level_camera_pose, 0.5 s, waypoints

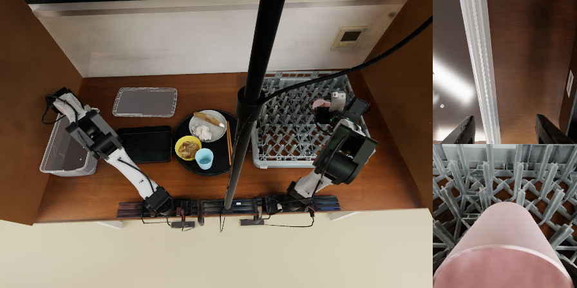R 460 769 579, 1 57 82, 100 -1 0, 75. L -550 818 478, -6 100 -7, 100 6 2, 44. Camera 916, -1 88 47, 100 2 0
R615692395501557582600499500075 L363704370494600493600506502044

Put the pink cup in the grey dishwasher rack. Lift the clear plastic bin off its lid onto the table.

R615695395500559581600501499094 L366683366491600498600509504044
